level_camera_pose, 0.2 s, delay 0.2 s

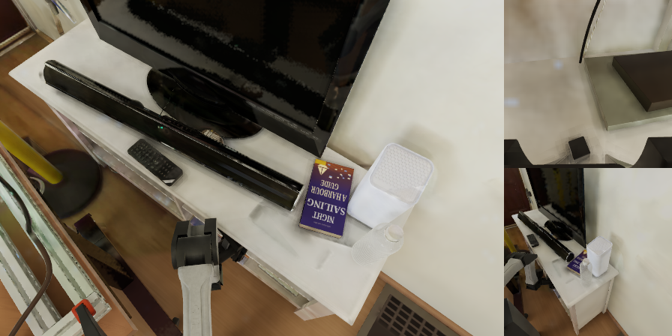R 5 1068 282, 72 36 60, 65 -3 -76, 42. Camera 777, 2 89 46, 100 -2 0
R501767321572536560565497424042

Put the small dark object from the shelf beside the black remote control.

R503768324569535563568499427042
